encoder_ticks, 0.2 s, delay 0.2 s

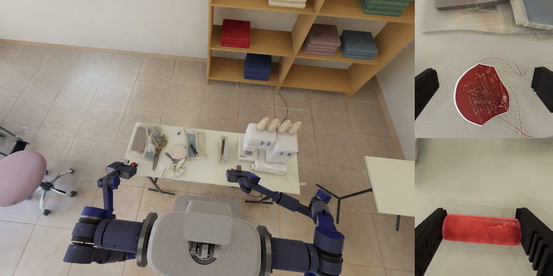R joints -60 67 19 -107 2 79 72, 436 -162 40, 60 9 -79, 5 -100 -8, 47. L joints 93 91 -103 -109 -15 69 23, 400 523 47, 64 -12 -76, -17 -99 1, 68. Camera 19 9 1312, 44 3 -90, 11 -99 2
1369,2815,2268,827,2073,2944,2871,47,3105,3089,879,809,1877,2828,2311,68

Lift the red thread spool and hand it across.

1245,2736,2518,728,2342,2851,2614,43,3105,3089,879,809,1877,2828,2311,67
